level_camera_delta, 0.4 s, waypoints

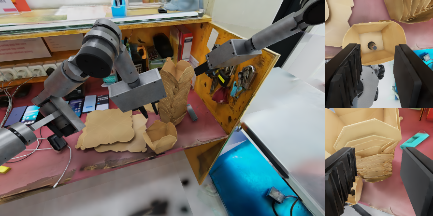R 151 267 461, -49 72 49, 82 20 53, 42. L -40 369 347, 21 95 24, 94 -26 23, 30. Base. Head 0 45. Camera 610, 0 71 70, 100 -1 0

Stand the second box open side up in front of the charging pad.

R495446501498490507499 L483469505509506496499 B500500500 E500499
